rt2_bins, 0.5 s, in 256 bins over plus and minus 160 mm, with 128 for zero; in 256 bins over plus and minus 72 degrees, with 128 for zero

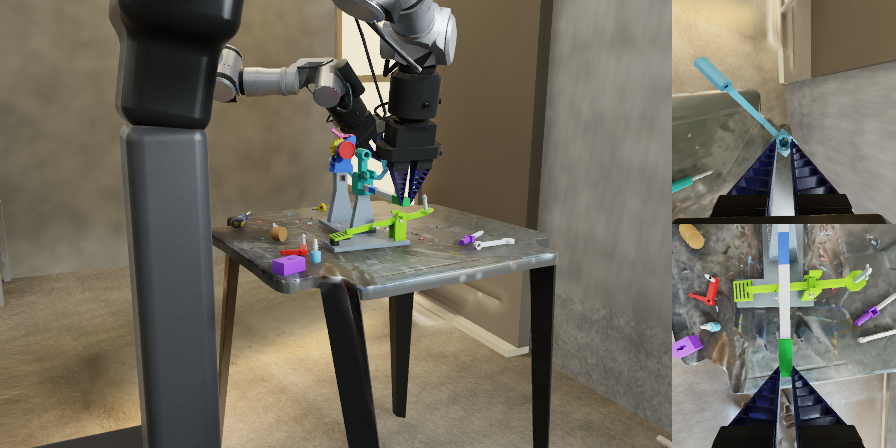R 349 -197 121, 3 26 -96, 100 -4 2, 16. L 561 312 141, 65 30 -70, 74 -1 68, 20. Camera -218 -1180 325, 39 90 -22, 92 -40 0

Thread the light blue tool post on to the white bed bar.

0 128 128 128 128 128 128 255 109 131 170 153 111 104 255
